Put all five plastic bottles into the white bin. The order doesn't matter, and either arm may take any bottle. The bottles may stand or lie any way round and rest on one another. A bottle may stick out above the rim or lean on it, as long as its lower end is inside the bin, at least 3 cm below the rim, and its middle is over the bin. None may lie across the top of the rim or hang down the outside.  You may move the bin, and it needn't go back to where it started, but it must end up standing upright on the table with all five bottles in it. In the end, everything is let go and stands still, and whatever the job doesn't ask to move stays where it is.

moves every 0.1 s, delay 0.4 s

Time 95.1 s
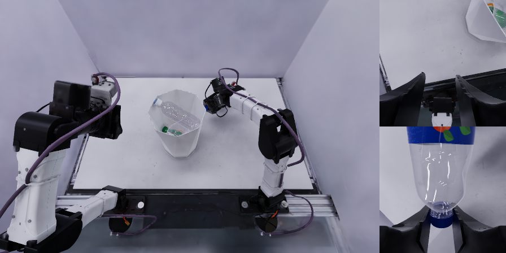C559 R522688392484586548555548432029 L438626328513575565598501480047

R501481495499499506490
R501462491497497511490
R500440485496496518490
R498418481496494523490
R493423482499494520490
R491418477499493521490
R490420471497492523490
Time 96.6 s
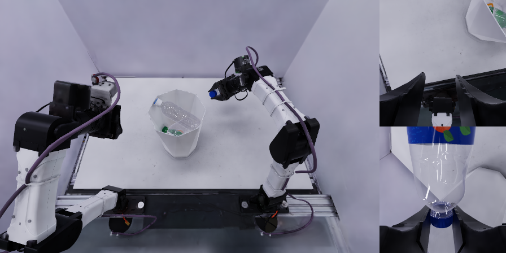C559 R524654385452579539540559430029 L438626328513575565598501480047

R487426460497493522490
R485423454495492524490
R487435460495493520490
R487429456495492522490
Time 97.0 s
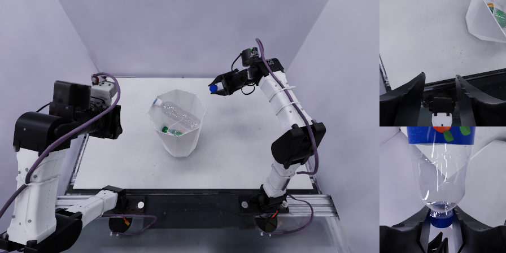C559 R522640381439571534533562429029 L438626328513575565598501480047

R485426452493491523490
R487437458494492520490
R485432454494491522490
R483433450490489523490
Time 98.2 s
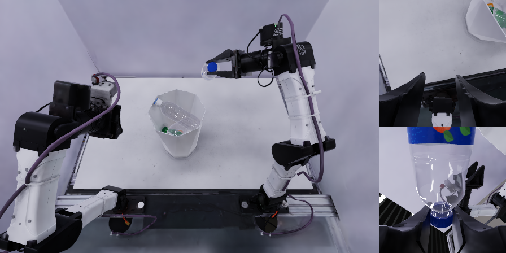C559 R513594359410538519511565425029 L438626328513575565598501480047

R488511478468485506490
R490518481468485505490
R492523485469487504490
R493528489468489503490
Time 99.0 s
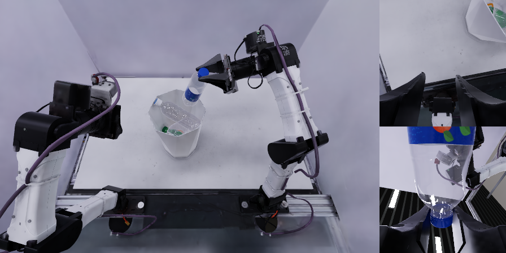C559 R507594351404527488520528406029 L438626328513575565598501480047

R500536497474496501490
R499545500472497497490
R497544502473499493490
R495552506473499489490
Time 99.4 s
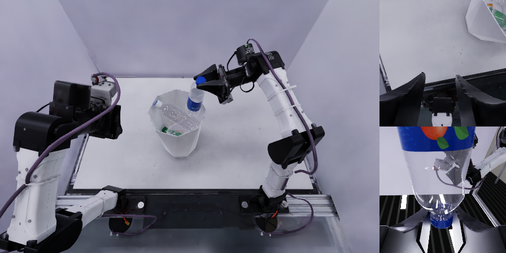C559 R506603352404518477526513404029 L438626328513575565598501480047

R494559508472500486490
R493564509472500484490
R492565510471501483490
R490568511471501480490
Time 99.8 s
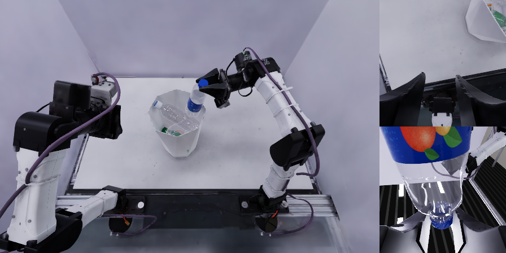C559 R508604351404508472529513405030 L438626328513575565598501480047

R489571511470501479490
R487571511470501477490
R487570511470501477490
R486570511470501476490
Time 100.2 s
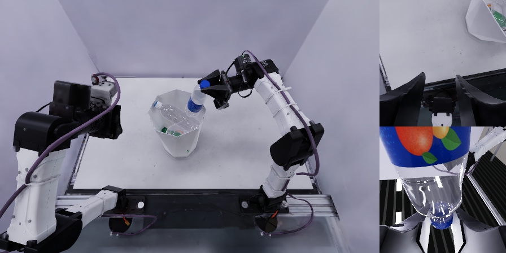C559 R509605351405502470530514406030 L438626328513575565598501480047

R486569511470501476490
R486570511470501476490
R485569511470501475490
R485569511470501475490
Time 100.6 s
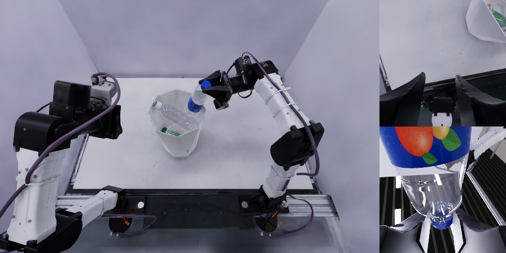C559 R510605351405501470530515406030 L438626328513575565598501480047

R485569512469501475490
R485569512469501475490
R485569512469501475490
R485569511469501475490
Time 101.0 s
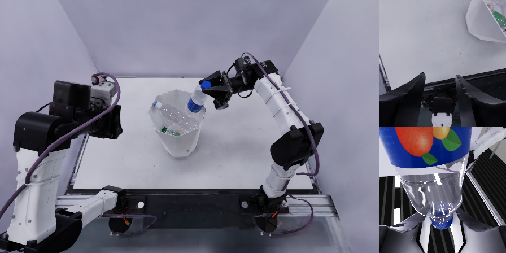C559 R510605350405500470530516406030 L438626328513575565598501480047

R485569511470501475490
R485569511469501474490
R500500500500500500490
hold
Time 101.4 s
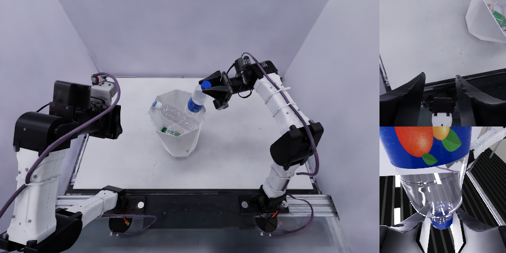C559 R510605351405500469530516406030 L438626328513575565598501480047

R499501500
R498505500496499498490
R498505500495499498490
R498505500495499498490
R498505500495499498490
R498505500495499499490
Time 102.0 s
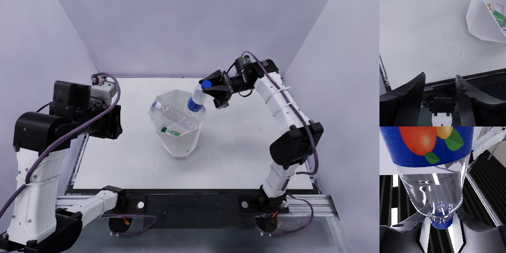C559 R510604350405501470530519406030 L438626328513575565598501480047

R498505501495500499490
R499504501496500499490
R499504502496500499490
R499504502496500499490
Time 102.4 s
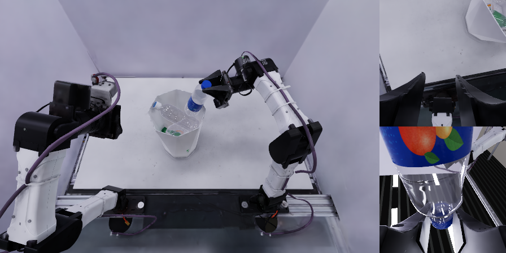C559 R510604350405501470530519406030 L438626328513575565598501480047

R498497498497500497490
R497490494497501495490
R494486484497501490490
R492483476498502486490
R492483472499502486490
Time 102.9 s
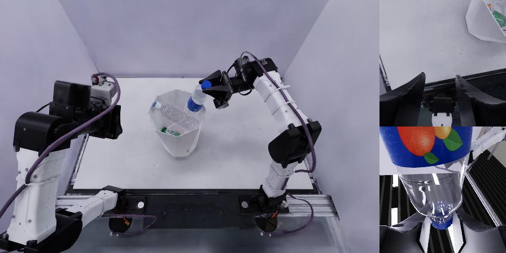C559 R510605350405500470530518406030 L438626328513575565598501480047

R494483467498502486490
R497485469498503487490
R498486471498502489490
R500485474499502491490
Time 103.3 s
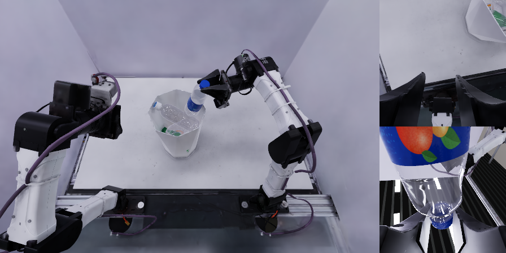C559 R508604350405507470530516406030 L438626328513575565598501480047

R501484475500502493490
R503484479500502495490
R503484478501502496490
R503484478501502496490
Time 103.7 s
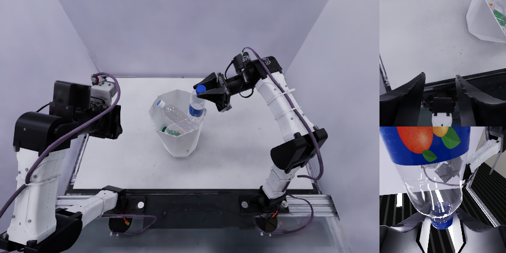C559 R505604344406518471531510406030 L438626328513575565598501480047

R503484476501501496490
R503484477501501497490
R504483480
R505482482
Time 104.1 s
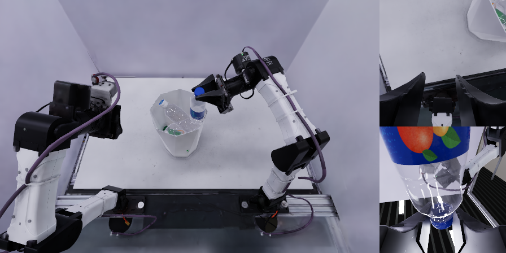C559 R504604342407524472531508405030 L438626328513575565598501480047

R506481483
R506481483
R506481484
R505481484502500502490
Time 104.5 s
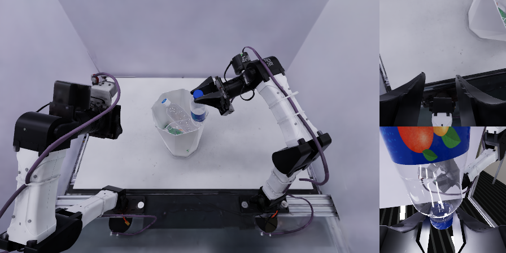C559 R504605340408528473530506405030 L438626328513575565598501480047

R504484488503499503490
R501488493503499503490
R499492498503499503490
R498495501502499503490
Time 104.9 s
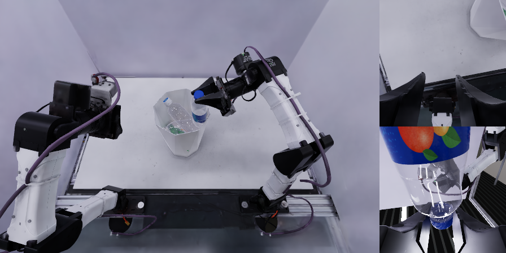C559 R504604338408529473529504404030 L438626328513575565598501480047

R499496501503499503490
R499496501503499503490
R499496501503499503490
R499496501502499503490
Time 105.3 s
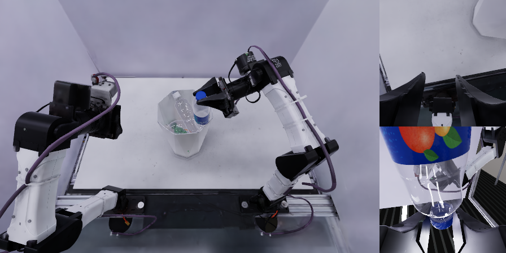C559 R505601336408529473529504404030 L438626328513575565598501480047

R499497501
R500497500
hold
hold
